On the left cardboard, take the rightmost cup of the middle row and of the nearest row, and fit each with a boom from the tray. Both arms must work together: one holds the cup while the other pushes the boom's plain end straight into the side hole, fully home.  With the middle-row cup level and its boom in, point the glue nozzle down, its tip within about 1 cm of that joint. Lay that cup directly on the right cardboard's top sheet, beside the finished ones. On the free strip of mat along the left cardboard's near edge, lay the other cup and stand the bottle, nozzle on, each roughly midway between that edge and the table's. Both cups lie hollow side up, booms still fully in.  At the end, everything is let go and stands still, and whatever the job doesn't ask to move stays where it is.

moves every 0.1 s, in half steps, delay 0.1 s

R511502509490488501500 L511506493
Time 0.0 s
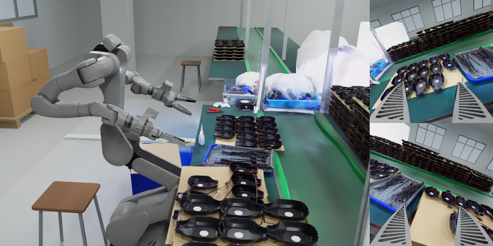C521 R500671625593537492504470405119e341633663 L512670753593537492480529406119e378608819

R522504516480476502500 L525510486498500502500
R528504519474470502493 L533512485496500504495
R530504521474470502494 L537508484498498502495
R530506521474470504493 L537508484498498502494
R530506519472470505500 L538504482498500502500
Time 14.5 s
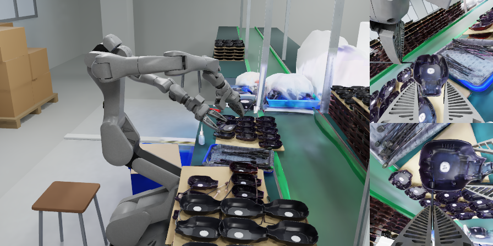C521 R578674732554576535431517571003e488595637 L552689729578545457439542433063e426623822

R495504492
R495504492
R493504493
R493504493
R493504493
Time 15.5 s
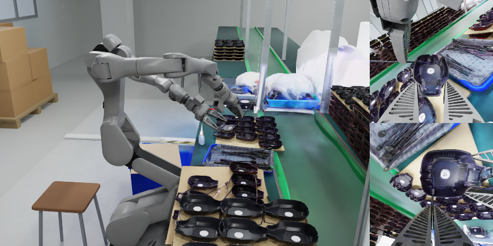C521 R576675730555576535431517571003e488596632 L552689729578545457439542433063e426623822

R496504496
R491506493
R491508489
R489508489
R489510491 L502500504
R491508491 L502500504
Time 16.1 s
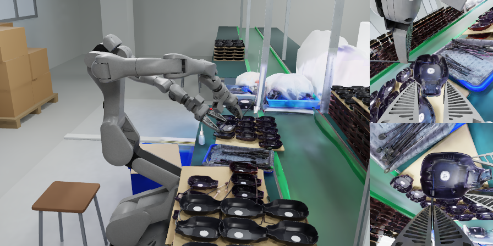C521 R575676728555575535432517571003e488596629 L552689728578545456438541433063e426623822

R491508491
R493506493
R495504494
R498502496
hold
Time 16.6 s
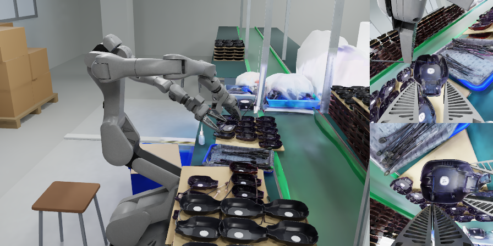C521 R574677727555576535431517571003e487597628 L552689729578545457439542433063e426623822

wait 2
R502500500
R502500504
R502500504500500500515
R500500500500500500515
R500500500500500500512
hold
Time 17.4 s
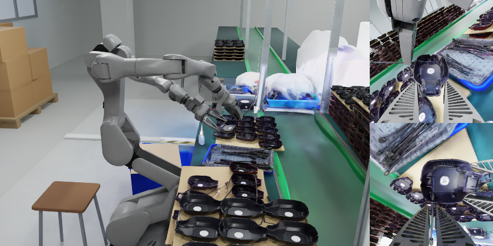C521 R574677727555576535432517571015e487597628 L552689729578545457439542433063e426623822

hold
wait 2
R491488495
R483476490
R481466488
R483462488
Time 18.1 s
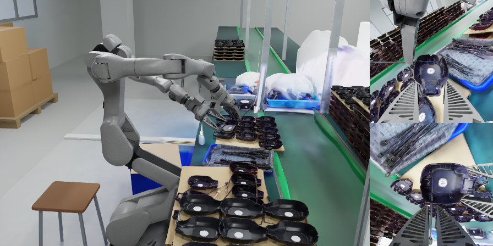C521 R572676726555576535432517571016e487596625 L552689729578545457439542433063e426623822

R473466472506500495506 L498500500498500504490
R462470459509502493506 L498500500495500509490
R459472452513502491508 L494504501495502513490
R457474452513502491505 L496502504495502513490
R454482456511504493508 L497502506495502513490
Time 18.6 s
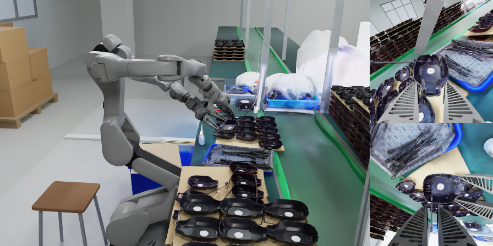C521 R562669718558571539432516572023e482595610 L552689729576547455436536432063e426622822

R450490461511504493506 L497502506495502513490
R445502469511502493508e452540436 L497502506497502512490
R441512476510502495506e452546444 L496502504497502512490
R436520484510502495508 L496502504495502513490e502502500
R435520490512500495506 L496500504495502513490e500504500
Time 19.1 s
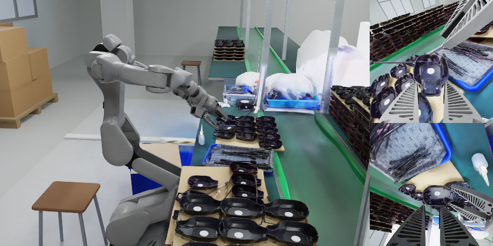C521 R549669710563564544434514574034e471603594 L551688730570553452432528432063e427620823

R431526491512500497508 L496500504495500513490
R433524488510502497506 L496500504495500513490
R433524490510502495508 L496500504495502513490
R433524490510502495506 L496498504495502513490
R431526491510502497508 L499498506495502511490
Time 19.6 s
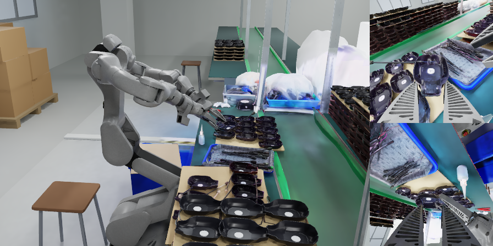C521 R533675708566557549435511575045e459612585 L550689731564557448429518432063e428620823

R433524490510502497506e431548472 L497498506495502511490
R433524490512502497509e423548473 L496498504495502513490
R429530489510502497506 L496498504495502513490
R435532494510502499507 L496498504495502513490e510504497
R446532501512500497505 L494502503495502513490e510506497
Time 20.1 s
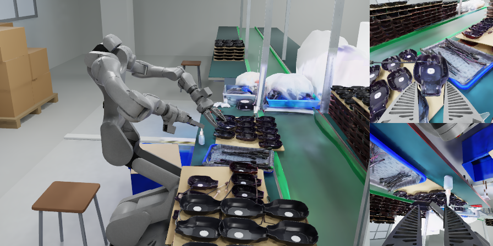C521 R517680706569549552436508576056e444622579 L549688732558560445427508433063e430618823

R465538515512500497500 L496498502495500513490
R476546526512502497500 L494498501495502513490
R492548541512500497500 L496498500497502508490
R496552547514500497500
R499530532510498497500e496540522 L496502498
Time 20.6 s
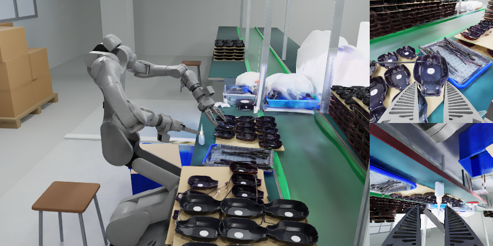C521 R511690711572541556437504577059e437632581 L549687733553563443426501433063e432618822

R501526530506498499500 L494504497
R511526529506500497500 L494502497e498512498
R511524531508500497500 L496502498e496512498
R506512520506500497500
R509506515
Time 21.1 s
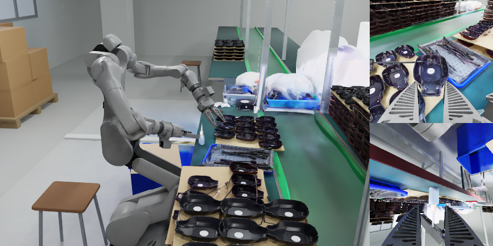C521 R512697718572537558437501577059e438639587 L548688732551563442426499433063e432619822

R513506515
R513506515504500498500
R509506513
R509502511
R509500511
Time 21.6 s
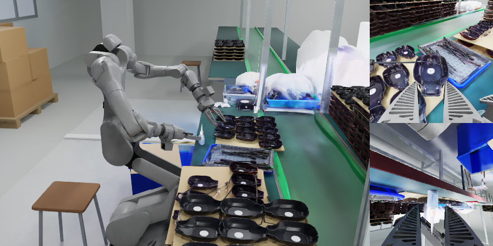C521 R514701720572536559437501577059e439642590 L549688732552563442426500433063e432619822

R509500509
R509500509504500500500
R509500507
R507500505
R504496504
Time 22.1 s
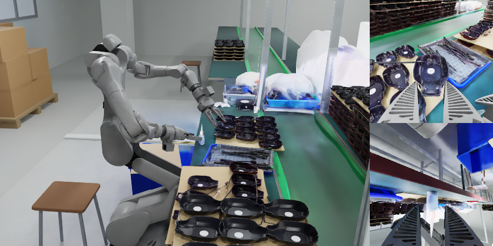C521 R516702722573535559437500577059e440644591 L549688732552563442426500433063e432619822

R502496504
R502494502
R504494502
R504494502
R502496502
hold
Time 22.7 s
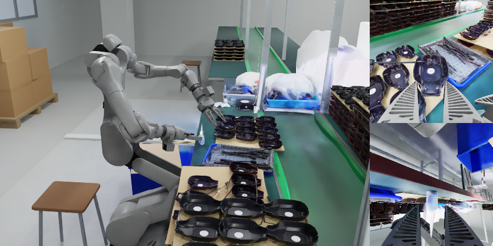C521 R516702722573534560437500577059e440644592 L549688732552563442426500433063e432619822

hold
R513504509
R524510518
R515508515
R511506515
R516508517
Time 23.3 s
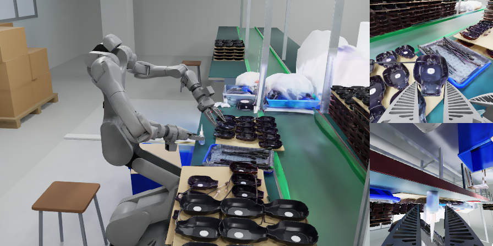C521 R520703725573534560437500577059e442646594 L549688732552563442426500433063e432619822

R516508517
R507506509
R507506507
R509506507
R509504509
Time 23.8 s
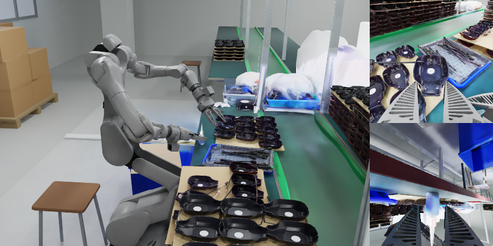C521 R522704727573534560437500577059e444647597 L549688732552563442426500433063e432619822

R507504507
R507506507
R507506507
R505504508
R502502504500500500495
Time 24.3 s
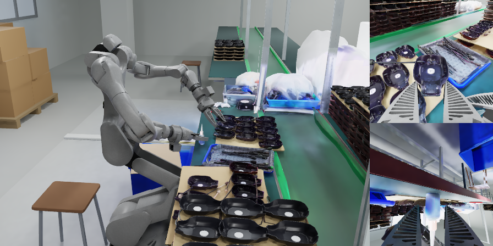C521 R525705729573534560437500577059e445648599 L549688732552563442426500433063e432619822

R500502502500500500495
R500502500500500500491
R498500500500500500491
R500500500500500500491
R500500500500500500491
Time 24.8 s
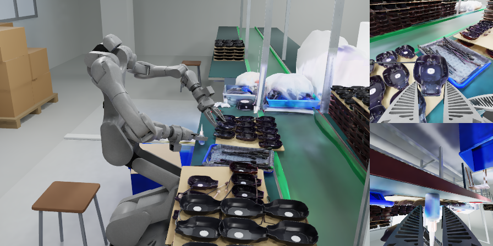C521 R525706729573534560437500577047e445648599 L549688732552563442426500433063e432619822

R500500500500500500491
R500500500500500500491
R500500500500500500491
R500500500500500500491
R500500500500500500491
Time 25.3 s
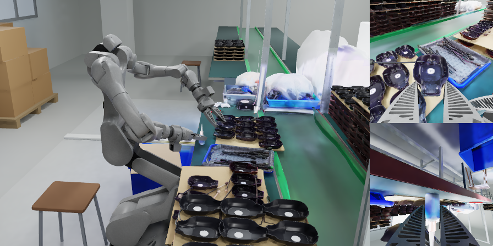C521 R525706729573534560437500577034e445648599 L549688732552563442426500433063e432619822

R500500500500500500491
R500500500500500500495
R500500500500500500495
R500500500500500500495
R500500500500500500506
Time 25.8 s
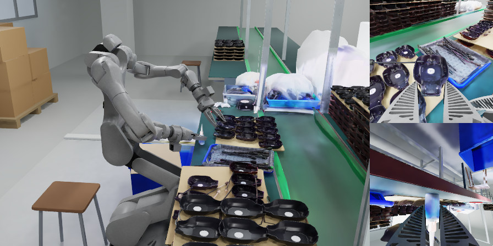C521 R525706729573534560437500577033e445648599 L549688732552563442426500433063e432619822

hold
hold
R499476492
R496454484502500500500
R499448468504502500500
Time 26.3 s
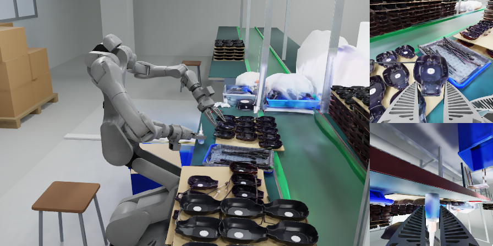C521 R524703729572534560436499577033e445647597 L549688732552563442426500433063e432619822

R498456454506502501500
R501462452508504501500
R506464453510504501500
R519458468512504503500
R532454479512504503500
